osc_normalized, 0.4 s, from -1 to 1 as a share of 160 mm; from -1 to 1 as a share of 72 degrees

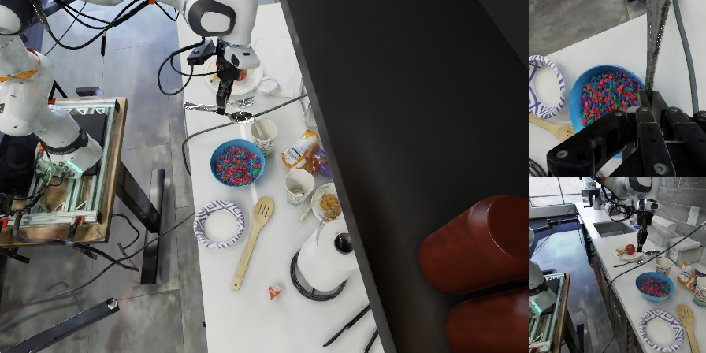R 517 -8 192, -26 -35 -90, 18 90 -40, 9. Camera 600 -656 1010, 4 45 -89, 100 -6 1

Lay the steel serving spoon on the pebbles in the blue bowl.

[0.001, -0.294, -0.439, 0.010, 0.031, -0.002, 1.00]
